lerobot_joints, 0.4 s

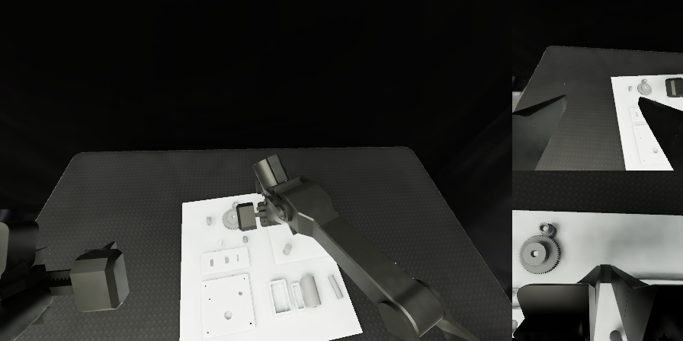R joints 23 133 114 -47 7 14, 511 -52 58, 41 5 -91, 13 -99 0, 10. L joints 0 71 75 -45 -1 -1, 354 254 277, 75 2 -66, 3 -100 1, 86. Camera 232 25 602, 61 -6 -79, -7 -100 3
{"right_j1.pos": 23.1, "right_j2.pos": 133.0, "right_j3.pos": 113.8, "right_j4.pos": -46.9, "right_j5.pos": 6.7, "right_j6.pos": 14.5, "right_grip.pos": 12, "left_j1.pos": 0.4, "left_j2.pos": 70.9, "left_j3.pos": 74.9, "left_j4.pos": -45.2, "left_j5.pos": -0.8, "left_j6.pos": -1.2, "left_grip.pos": 100}

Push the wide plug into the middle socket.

{"right_j1.pos": 41.1, "right_j2.pos": 128.7, "right_j3.pos": 110.5, "right_j4.pos": -50.6, "right_j5.pos": 13.8, "right_j6.pos": 31.7, "right_grip.pos": 9, "left_j1.pos": 0.4, "left_j2.pos": 70.9, "left_j3.pos": 74.9, "left_j4.pos": -45.2, "left_j5.pos": -0.8, "left_j6.pos": -1.2, "left_grip.pos": 100}
